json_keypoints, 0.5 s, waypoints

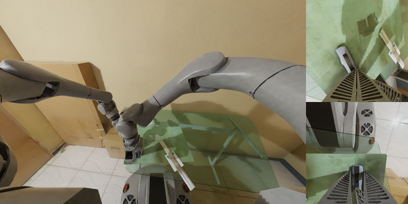R 206 130 23, 18 0 -98, -3 100 -1, 28. L 253 132 31, -25 -52 -82, -36 -74 57, 0. Base. Camera -119 24 602, 86 0 -51, 0 -100 0
{"right": {"points": [184.9, 130.5, 140.8, 206.7, 106.2, 22.9, 205.2, 154.5, 22.5]}, "left": {"points": [283.1, 193.7, 129.0, 249.6, 124.4, 36.4, 256.7, 139.2, 24.9]}, "base": [0.0, 0.0, 0.000]}

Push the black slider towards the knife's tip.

{"right": {"points": [185.3, 129.8, 140.0, 206.8, 111.1, 21.9, 205.6, 149.0, 21.7]}, "left": {"points": [294.5, 193.8, 127.0, 260.5, 124.4, 34.7, 267.8, 139.1, 23.1]}, "base": [-0.2, 0.2, 0.000]}
